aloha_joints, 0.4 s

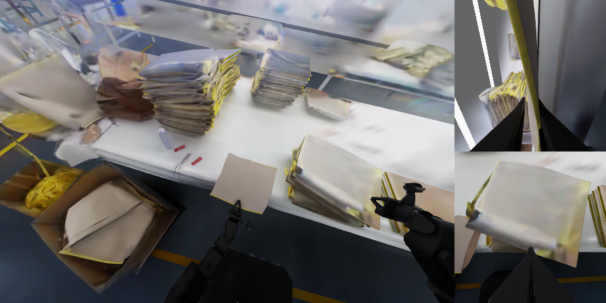R joints -93 40 70 -95 -65 -50 89, 671 -231 316, 62 0 -79, 1 -100 1, 0. L joints -2 -32 -16 108 -60 -5 -19, 562 259 16, 100 -7 0, 0 0 -100, 17. Torso joints 180. Base. Camera 405 352 810, 51 7 -86, 27 -96 9
[-0.036, -0.564, -0.282, 1.882, -1.042, -0.083, -0.333, 0.17, -1.632, 0.699, 1.216, -1.667, -1.134, -0.880, 1.547, 0.00, 0.180, 0.000, 0.000, 0.000]

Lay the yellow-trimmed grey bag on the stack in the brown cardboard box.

[-0.051, -0.617, -0.247, 2.011, -0.963, -0.175, -0.380, 0.00, -1.632, 0.699, 1.216, -1.667, -1.134, -0.880, 1.547, 0.00, 0.180, 0.000, 0.000, 0.000]
